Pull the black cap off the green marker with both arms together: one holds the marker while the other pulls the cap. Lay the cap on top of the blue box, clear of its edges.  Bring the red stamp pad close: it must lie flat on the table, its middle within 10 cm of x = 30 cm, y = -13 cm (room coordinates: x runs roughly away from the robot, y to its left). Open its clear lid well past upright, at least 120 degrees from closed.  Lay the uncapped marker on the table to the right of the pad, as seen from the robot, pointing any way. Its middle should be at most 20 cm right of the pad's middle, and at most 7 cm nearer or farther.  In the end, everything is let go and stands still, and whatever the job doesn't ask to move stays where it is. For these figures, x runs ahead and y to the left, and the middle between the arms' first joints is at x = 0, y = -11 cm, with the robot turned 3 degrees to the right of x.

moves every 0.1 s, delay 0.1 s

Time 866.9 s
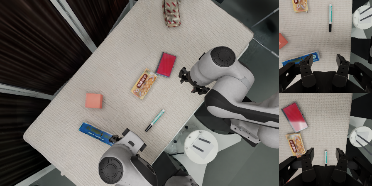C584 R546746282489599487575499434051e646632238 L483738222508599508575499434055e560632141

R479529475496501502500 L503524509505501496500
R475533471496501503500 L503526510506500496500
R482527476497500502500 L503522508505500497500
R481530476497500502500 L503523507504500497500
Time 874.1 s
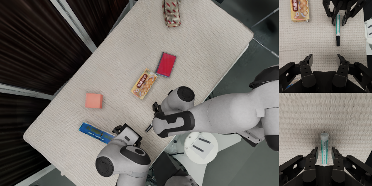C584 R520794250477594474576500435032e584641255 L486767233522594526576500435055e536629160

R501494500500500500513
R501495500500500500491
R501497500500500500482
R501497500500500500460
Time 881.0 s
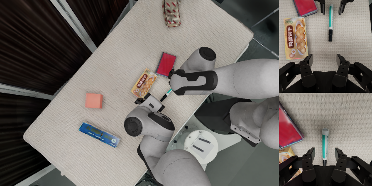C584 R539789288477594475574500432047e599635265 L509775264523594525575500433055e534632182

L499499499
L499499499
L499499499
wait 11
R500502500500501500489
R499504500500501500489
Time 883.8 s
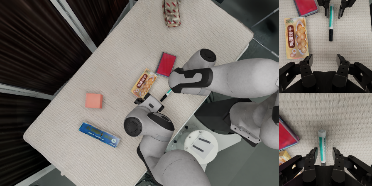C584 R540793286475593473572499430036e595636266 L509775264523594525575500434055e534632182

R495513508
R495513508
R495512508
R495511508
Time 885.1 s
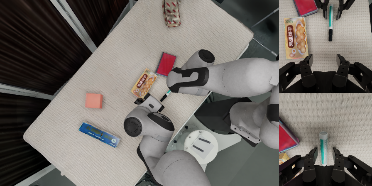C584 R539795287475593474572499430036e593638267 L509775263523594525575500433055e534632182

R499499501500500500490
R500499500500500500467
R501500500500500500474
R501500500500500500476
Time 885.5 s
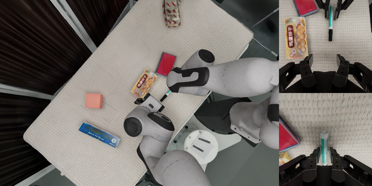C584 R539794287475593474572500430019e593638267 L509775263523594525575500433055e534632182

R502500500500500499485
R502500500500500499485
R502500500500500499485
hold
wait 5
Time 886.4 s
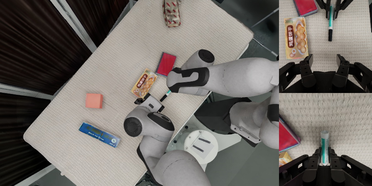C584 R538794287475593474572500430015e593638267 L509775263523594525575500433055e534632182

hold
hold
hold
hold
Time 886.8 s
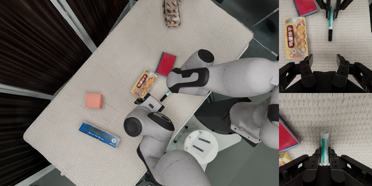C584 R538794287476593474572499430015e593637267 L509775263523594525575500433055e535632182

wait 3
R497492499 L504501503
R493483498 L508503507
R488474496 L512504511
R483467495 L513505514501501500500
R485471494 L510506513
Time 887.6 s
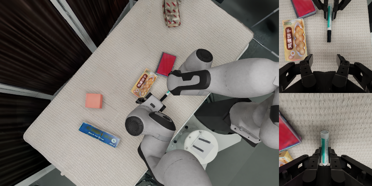C584 R538792287478594475572498431015e595636266 L511775264523594525573500432055e535632182

R485471492 L509507515
R487474491498499502490 L507507516
R487476491 L506508517
R489481492 L504508516
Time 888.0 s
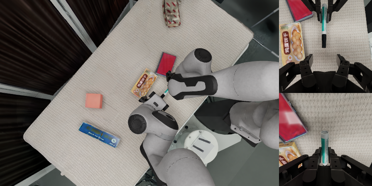C584 R534786287477594476572500431015e600634264 L514775265524594524572499430055e535632182

R490482492 L503508516500497501500
R491484493498499501490 L502508516501497501500
R491484493 L502507516501497501500
R490484493 L502507516501496501500
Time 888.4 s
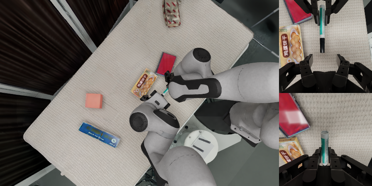C584 R533783286478594476573500431015e602633262 L515775266525594524571499430055e535632184

R489484493 L503507515501496501500
R489483493498499501490 L503507515501496501500
R490485493 L502507515501496501500
R491487494 L500507514501496502500
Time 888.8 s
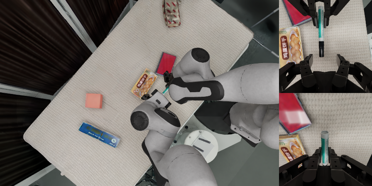C584 R531781286478595476573500432015e604632261 L517776267525594524571499429055e535632184

R492490494 L499507513501496502500
R493491495 L499506512501496501500
R494492495 L499506512500496501500
R494492495 L499506512501496501500
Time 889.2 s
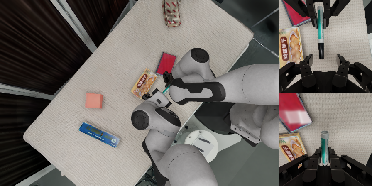C584 R531780285478595476573500432015e605632261 L517776268525594524571499429055e535633185

R494493496 L499506510500496501500
R494494498 L499505507500497501500
R496497500 L499503503
R497499501
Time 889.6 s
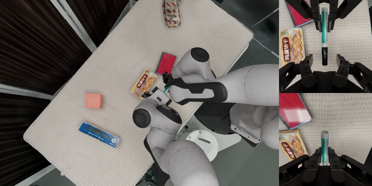C584 R530778284478594475574499432015e606632260 L517778271523594525573500431055e535634188

hold
L500497499
L500497499
R500502500 L500498499
L500498499
R500502500 L500498499
R500502500 L500498499
L500498499
L500498499
L500498498
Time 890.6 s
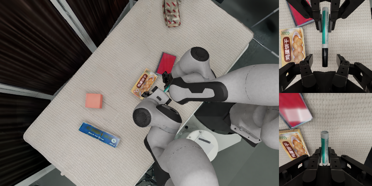C584 R529777284477594474573499432015e606632260 L516778271523594525573500432055e535634188

L500499498
L501500497
L501500497
L501500497
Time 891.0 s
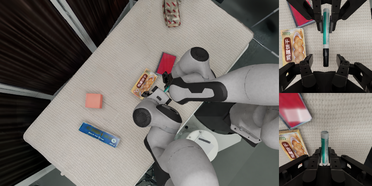C584 R529778284478594474573499432015e606632260 L516777271523594526573501432055e535634188

L501500497
L501500498
hold
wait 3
L502501501500500499479
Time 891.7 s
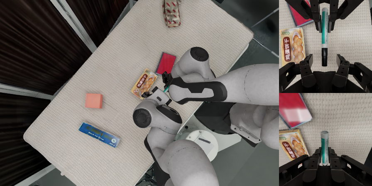C584 R529778284478594474573499432015e606632260 L517777271523594525573500432055e535634188

L504503503499500499479
L504503503499500499460
L504503503499500499460
L502503502499500499467
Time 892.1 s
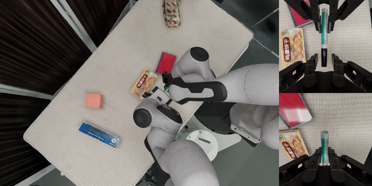C584 R529778284477594474573499432015e605632261 L517777271523594525574500432029e535634188

L502503502499500499476
L502503502499501499485
L502503502500501499487
L502503502500501499487
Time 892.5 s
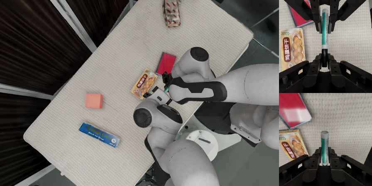C584 R529778284478594474573499432015e605632261 L517777271523594525574500433013e535634188

L502503502500501499487
L501502502
R498498501 L501502502
R498498501 L501501502
R498498500
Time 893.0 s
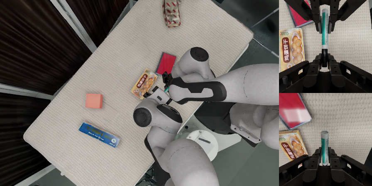C584 R530778284478594474573499432015e605632261 L517778271523594525574500432013e535634188

R500498502 L497501496
R502498504 L493500491
R504498506 L489500487
R506498508 L485500483
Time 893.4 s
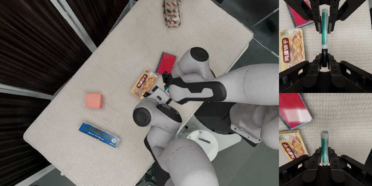C584 R530778284478594475574499432015e605632261 L517778271524594525573499432013e535634189

R509498510 L481500479
R511498513 L478501475
R514498516 L470497467500495502490
R517498518 L464493462500491502490
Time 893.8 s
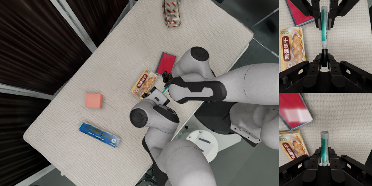C584 R530778286477594475573500432015e605632261 L515778269525594525573498432013e534634188

R519498513500499500490 L463488463500484502490
R520499508499497500490 L464483468501479502490
R523500502499493499490 L465480471502474502490
R527501498499490499490 L466480473502471503490
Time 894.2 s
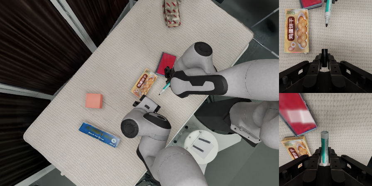C584 R532778291476594476573502432015e606632262 L505778261523594526581497442013e533633185

R530501495498488499490 L466481474501469503490
R532501493498487498490 L466483473501468503490
R533501493498486498490 L465484473501468503490
R533501492499486498490 L465485472501468503490
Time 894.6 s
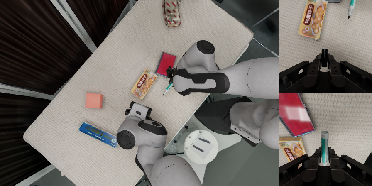C584 R536779291478594474580502440015e607632262 L496775256515594531594496466013e533631180

R533501492499486498490 L465486472501468503490
R533501492499486498490 L465487472501468503490
R533501492498486498490 L465488472501468504490
R533501492498486498490 L465489472501468503490
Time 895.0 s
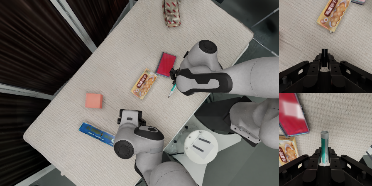C584 R541780290481594472587502450015e608631262 L486774250505594533600497495013e533631177

R533501493498486498490 L465491472501468503490
R533501493499486498490 L465492472501468503490
R533501492499486498490 L465493471500467503490
R533501491499486498490 L465495471500467503490
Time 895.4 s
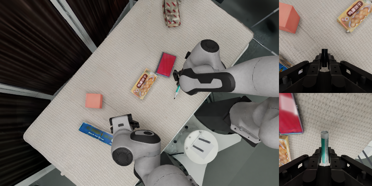C584 R546782289485594470592502461015e609631262 L477773245495594533597497523013e532631176

R533502491498486498490 L465496471500468503490
R533502492498486498490 L464498471499469503490
R531504493498487498490 L464499471499469503490
R529506493498487498490 L463499472499469504490
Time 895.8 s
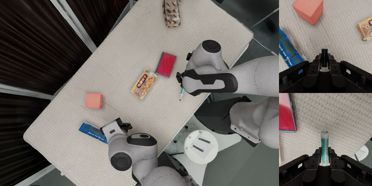C584 R551783288489594469596502473015e610631262 L468772239486594530586496551013e531631176

R526508493498490498490 L464499472499469504490
R524510493498492498490 L464499472499469504490
R521513495498495498490 L467500473499470503490
R518515496499497497490 L471501476499473503490
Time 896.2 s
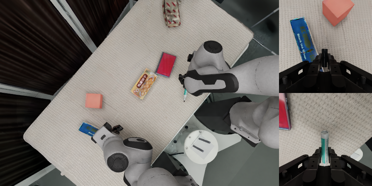C584 R555784287491594468598503481015e610631263 L458773233478595524568497574013e528632178

R515516497499498498490 L478501482499477504490
R513516498 L487504490499484504490
R511515499 L492506496500490504490
R510513499 L494507499500494504490
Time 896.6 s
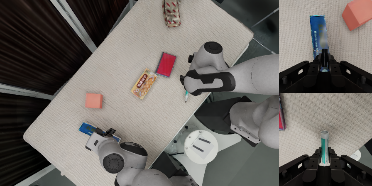C584 R557787287492594467598503483015e608632264 L452775227475595518552498585013e526633180

R508512499 L492508497501495504490
R507511499 L490507496501495504490
R506511499 L490506496502495504490
R505511498 L490504498502496504490
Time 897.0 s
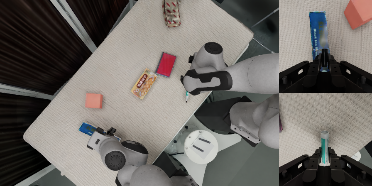C584 R558789287492594467598503483015e606632265 L453779227474595516551499586013e524634183

R505510498 L491501499502496504490
R505508498 L492498500502497504490
R505507498 L492495500502497505490
R505506498 L492494501502497505490
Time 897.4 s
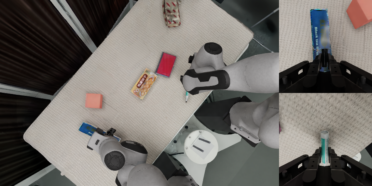C584 R558791287492594467598502483015e605633266 L452781227474595516550499587013e521635184

R505505498 L492493500501497505490
R505504498 L493494500501498505490
R504503498 L495495500501498504490
R502502499 L497497499
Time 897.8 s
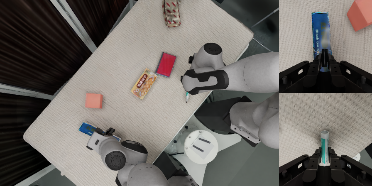C584 R559792287493594466599501483015e604633266 L451780227471594517548499588013e520635184

L500499498
L502500498
L502500498
L502500498
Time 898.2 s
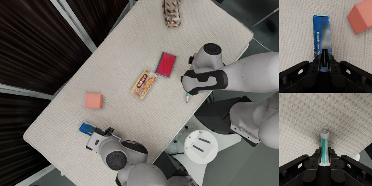C584 R559792286493594466599501483015e603633267 L450780227470594517547500588013e520635184

L502500498
hold
hold
hold
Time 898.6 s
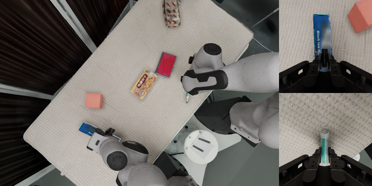C584 R559792286493594466599501483015e603633267 L450780227470594517547500588013e520635184

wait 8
R501503500 L500504499500499500490
R501507500 L501509497500498499490
R501507499 L501509497
R501507499 L500509498
R501506499500500499525 L499507499500499500529
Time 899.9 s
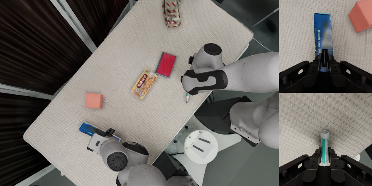C584 R559792287493594467599501483015e603634267 L451780226470594517546499589013e520635184

R500505499500501499525 L499507501500499500529
R499505499500501499525 L499506501500500500529
R500504499499501499516 L500507501499500500520
R499504499499501499507 L499506501499500500511
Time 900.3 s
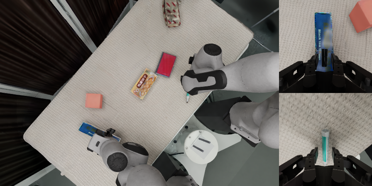C584 R559793286493594467599501483037e602634267 L451781226470594517546499589035e519635184

R499503500 L499504501
R498502500 L498502502
R497501501 L498500503
R498500501 L498499504
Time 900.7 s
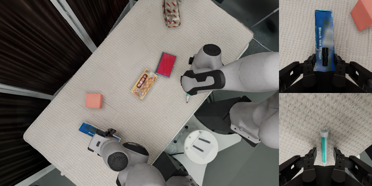C584 R559794286494594466599500483040e601634267 L451782225470594516546500589042e518636185

L498499503
hold
hold
L499500498
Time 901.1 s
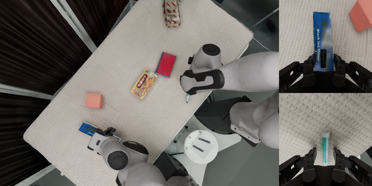C584 R559794286494594466599500483040e601634268 L451782227470594516546500589042e518636185

R501484500 L500484498
R501470500 L499477498
R501470500 L502473501e531487487
R503474499 L507473505501502498500e532487483
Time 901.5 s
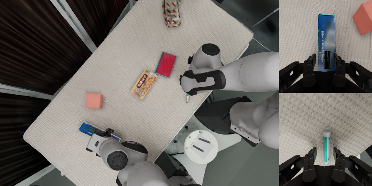C584 R558792287494594467598500483040e602634267 L448780225467593514544502590042e521636186

R507476503499496505500 L517472512501507496540
R511477507498492507500 L525473518500511496540e543487482
R513481513497489510500 L537481526497516495540e540490487
R513484518497487512500 L546488534495522495531e538493492
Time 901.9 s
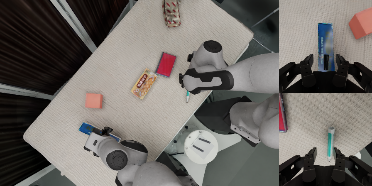C584 R556787289491594467599505485040e608632265 L447773227465593515546503589058e530634186

R512487516497488511500 L550494536494523494522e533495494
R509490516496488512500 L554499539493527495513e531497498
R505490516496488513500 L555504539491528496505e527499503
R503491515496489512500 L546508529491524497500
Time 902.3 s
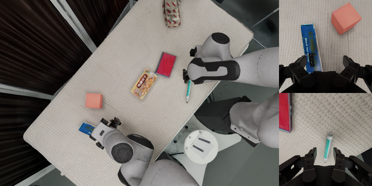C584 R559785294485592464599514497040e611631266 L457769238470594519561504579085e538632185

R503492516496489513500 L538509523490522497500
R503494517496488513500 L533510520489522497500
R503496516496489512500 L529509517490520497500
R503497518496488512500 L531510520490520497500
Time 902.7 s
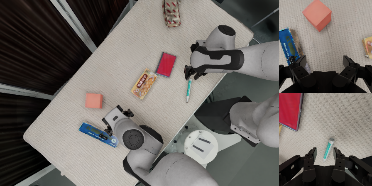C584 R560783299479589461596526507040e611631268 L469769249474595519576508564085e544633186

R503498519495488513500 L534510522490521497500
R502498517496489512500 L532511519490520497500
R503498519496489512500 L532510521490521498500
R503498519496488513500 L531510521489521498500
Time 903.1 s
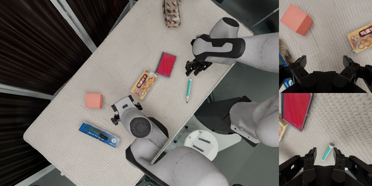C584 R560782304473586456592537516040e610633271 L478770259478596519587511549085e547634188

R503498517496489512500 L527510518490519498500
R503498519496488512500 L527510519490520499500
R503498520496488513500 L528510521489521499500
R503498518496489512500 L525510518489520499500
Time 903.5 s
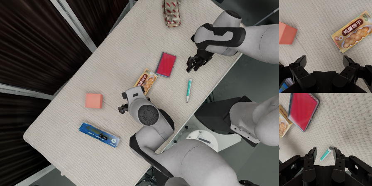C584 R560782309469582451585547525040e608634276 L487770268481597518594513532085e550635191

R504498519496489512500 L526509520489520499500
R504498520496488513500 L526509522489521499500
R504497518496489512500 L523509519490520499500
R505497519496489512500 L524510521490520499500
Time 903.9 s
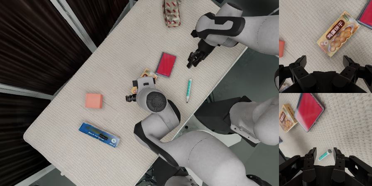C584 R560781315465577446576557532040e606637281 L496771277484597515598514513085e553637195

R506497519496488512500 L525511522489520499500
R506497518496488512500 L524511522490519500500
R507498519496488511500 L525513524491517500500
R508498519496487511500 L525516525491515500500
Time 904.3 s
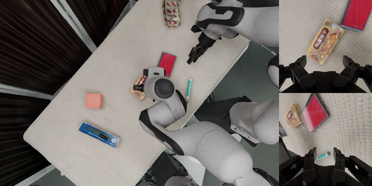C584 R560780320462571441566566537040e604640287 L505772286486598513599515494085e556640199

R509498519497487511500 L525519525492513500500
R511498518497487511500 L525520527492511500500
R511497518497487510500 L526522528493510499500
R512497517496486510500 L526522529493510499500
